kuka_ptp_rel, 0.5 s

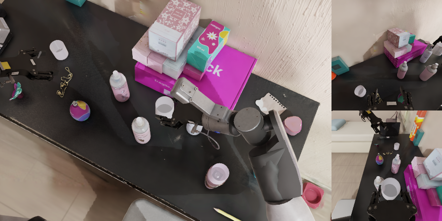R joints 51 11 -47 -91 15 52 56, 401 177 219, 0 82 -57, 100 0 -1, 49. L joints 42 60 -62 -90 -32 32 -72, 367 535 229, 70 -39 -60, -48 -88 0, 70. Camera 120 31 1030, 32 17 -93, 46 -89 0

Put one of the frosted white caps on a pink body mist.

R: PTP_REL {A1 -3.20, A2 -6.49, A3 -2.44, A4 -2.59, A5 -1.69, A6 4.62, A7 -6.44}
R: GRIP(5.9)
